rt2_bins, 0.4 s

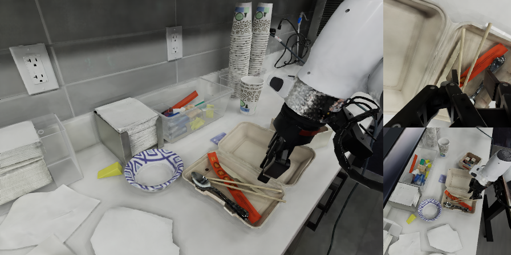R 442 110 91, 23 5 -97, -18 98 1, 39. Camera 393 495 431, 45 -71 -54, -84 -54 1

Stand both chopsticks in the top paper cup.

0 130 129 121 127 128 127 145
